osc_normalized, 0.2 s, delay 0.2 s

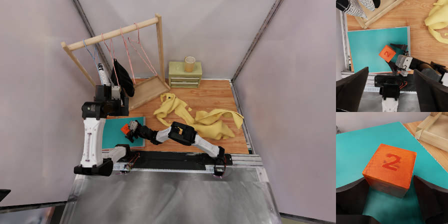R 179 318 34, 31 94 -15, 95 -31 0, 87. L 190 304 300, 60 1 -80, 0 -100 0, 87. Camera -195 11 954, 51 2 -86, 3 -100 -1

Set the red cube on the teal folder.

[0.018, -0.110, 0.062, -0.023, 0.010, -0.021, -1.00, 0.000, 0.000, 0.000, 0.000, 0.000, 0.000, -1.00]
